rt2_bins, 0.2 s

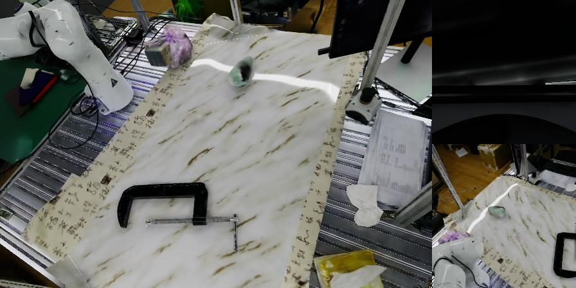R 246 475 -10, 36 -7 -93, 14 99 -2, 56. Camera -424 -864 772, 40 39 -83, 44 -88 -20

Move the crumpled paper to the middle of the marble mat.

0 124 128 128 128 128 128 82
